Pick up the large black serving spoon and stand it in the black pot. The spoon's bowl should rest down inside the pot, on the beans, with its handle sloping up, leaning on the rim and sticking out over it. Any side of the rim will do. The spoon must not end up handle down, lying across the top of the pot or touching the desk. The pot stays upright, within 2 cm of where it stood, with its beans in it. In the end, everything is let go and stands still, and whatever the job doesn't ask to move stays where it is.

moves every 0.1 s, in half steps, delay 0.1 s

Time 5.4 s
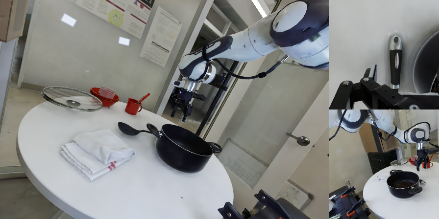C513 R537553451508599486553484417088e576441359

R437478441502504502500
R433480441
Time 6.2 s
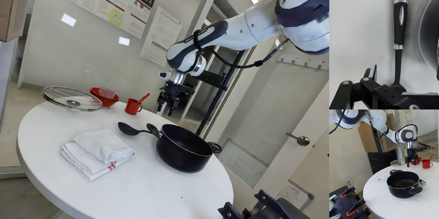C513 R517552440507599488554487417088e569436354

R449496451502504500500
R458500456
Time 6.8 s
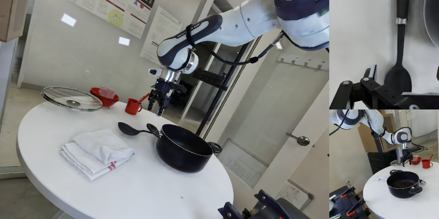C513 R507553433506599489554487417088e565435351

R482502476
R482504478502504502500
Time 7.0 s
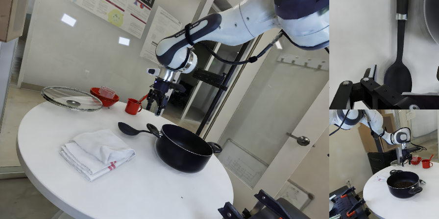C513 R506553432506599489554488417088e564435351

R482506478
R482506478
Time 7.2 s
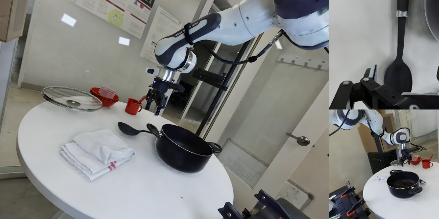C513 R504554431506599490555488417088e564435351

R484504480
R488502484
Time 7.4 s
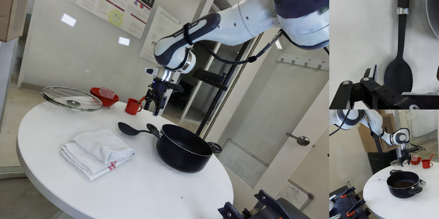C513 R504554431506599490555488417088e563435350

R492502486
R496502488
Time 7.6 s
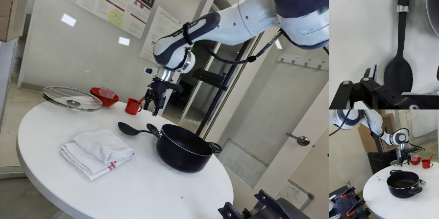C513 R503554430506599490555488417088e563435350

R496502488
R498500490
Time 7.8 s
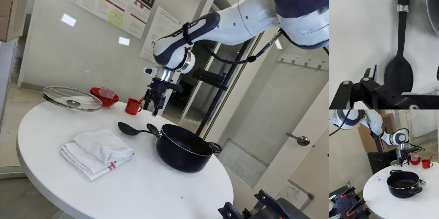C513 R503554430505599490554489417088e563435350

R498496492
R500494494
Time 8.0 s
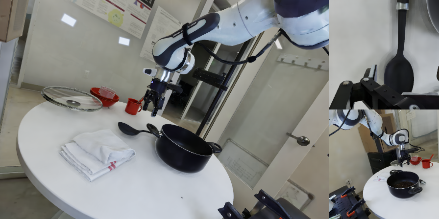C513 R502555429505599490553489416088e563435350

R502492496
R504492498
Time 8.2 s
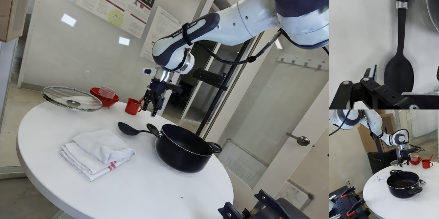C513 R502555429505599490553489416088e563435350

R504494498
R502496500
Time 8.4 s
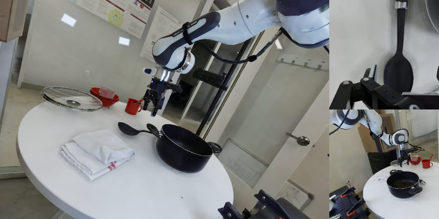C513 R503554429505599490553489416088e563434350

hold
hold
